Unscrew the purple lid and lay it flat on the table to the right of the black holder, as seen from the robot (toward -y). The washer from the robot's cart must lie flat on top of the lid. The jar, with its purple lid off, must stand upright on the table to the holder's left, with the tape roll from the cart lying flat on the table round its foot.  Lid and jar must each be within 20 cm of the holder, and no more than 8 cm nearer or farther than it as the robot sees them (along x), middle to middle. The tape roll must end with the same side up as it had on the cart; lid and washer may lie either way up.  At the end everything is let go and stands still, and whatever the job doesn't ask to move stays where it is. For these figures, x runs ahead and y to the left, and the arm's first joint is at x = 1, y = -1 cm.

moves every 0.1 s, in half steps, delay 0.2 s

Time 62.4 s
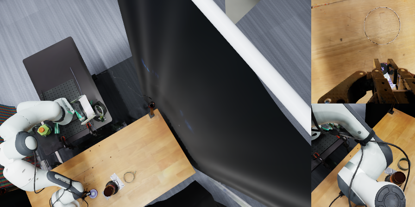C578 R374868166498598519595496532018e326738242

R524552459501504510490
R513544469501504510490
R504546476501502510490
R498546482501502510490
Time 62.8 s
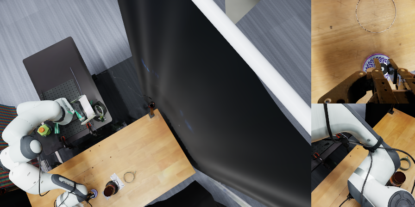C578 R379872162498598519595496531018e329743238

R495546486499502510490
R493546489499502512490
R493546491499502512490
R493546491499502510490
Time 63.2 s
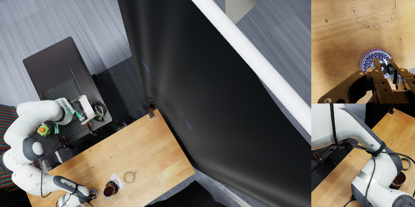C578 R380875161498598520595495531018e330747236

R491546491499502510490
R491540491499502510490
R491536489497502510490
R491530491497502510490
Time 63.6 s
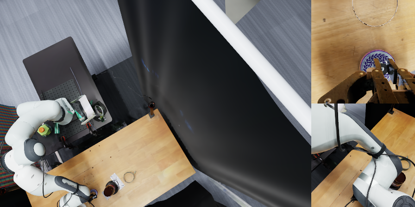C578 R380877161498598520595496531018e330748235

R491528491497502510490
R491528491497502510490
R491528491497502510490
R493526495499502508490
